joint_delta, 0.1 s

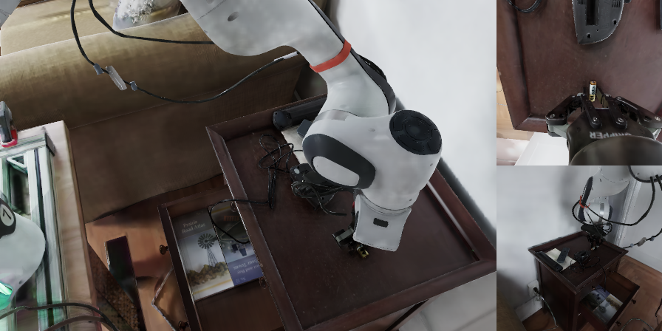R joints 28 62 -43 -101 59 137 35, 607 -148 261, -1 -1 -100, 99 13 -1, 31. Camera 303 -386 1026, 18 52 -83, 95 -32 0

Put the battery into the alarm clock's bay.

R490505509508510504489501
